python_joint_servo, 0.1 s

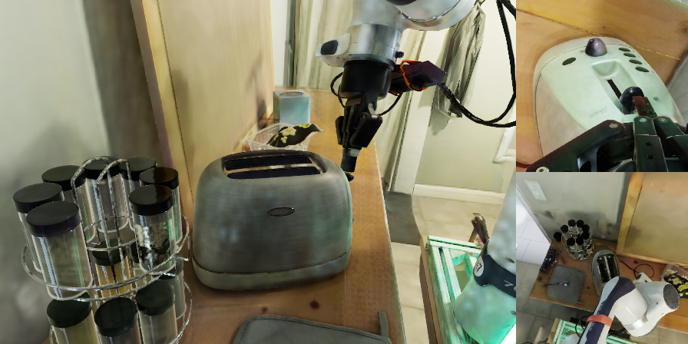R joints -18 -44 -5 -162 21 111 -54, 287 -25 170, 6 41 -91, -43 83 35, 0. Camera 269 532 422, 27 -85 -44, -95 -30 -1
arm.servo_j([-0.322, -0.759, -0.094, -2.831, 0.364, 1.932, -0.945])
arm.gripper.move(0.000)

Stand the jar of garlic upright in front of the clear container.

arm.servo_j([-0.325, -0.775, 0.012, -2.664, 0.374, 1.809, -0.695])
arm.gripper.move(0.040)
